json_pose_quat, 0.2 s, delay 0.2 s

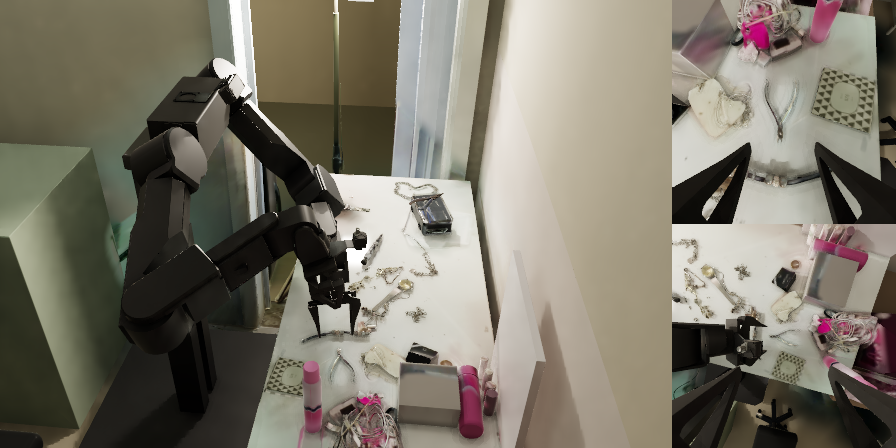R 358 -338 237, 32 9 -94, 25 -97 0, 99. L 359 -270 48, 13 -63 -77, -98 -21 0, 72. Camera 455 -1309 1062, -8 82 -56, 100 9 0
{"right": {"position": [0.358, -0.338, 0.237], "rotation": [0.023, -0.978, -0.123, -0.168], "gripper": 0.099}, "left": {"position": [0.359, -0.270, 0.048], "rotation": [0.216, 0.730, -0.592, 0.264], "gripper": 0.072}}

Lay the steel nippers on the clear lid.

{"right": {"rotation": [0.023, -0.978, -0.123, -0.169]}, "left": {"position": [0.365, -0.283, 0.034], "rotation": [0.217, 0.732, -0.588, 0.267], "gripper": 0.032}}
